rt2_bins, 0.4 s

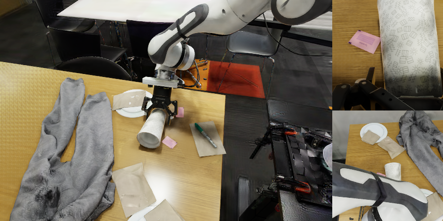R 633 -69 17, -3 74 -67, 100 -1 -5, 88. Camera 472 428 646, 17 -67 -73, -97 -24 -1

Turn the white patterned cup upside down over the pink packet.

0 128 129 128 128 128 128 0
